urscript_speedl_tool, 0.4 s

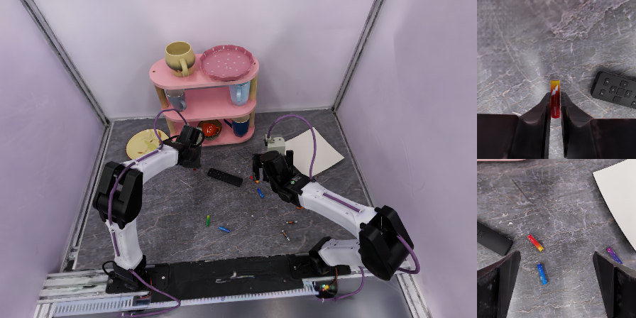R 105 776 505, -7 50 86, 100 -1 9, 85. L -188 870 579, 5 85 52, 99 0 -11, 9. Camera 925, -1 82 57, 100 1 0

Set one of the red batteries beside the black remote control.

speedl(in_tool([0.000, 0.000, 0.000, 0.00, 0.00, 0.00]), a=5) # right
rq_move(0) # right
speedl(in_tool([-0.181, 0.107, -0.021, 0.66, 0.23, -0.78]), a=5) # left
rq_move(255) # left
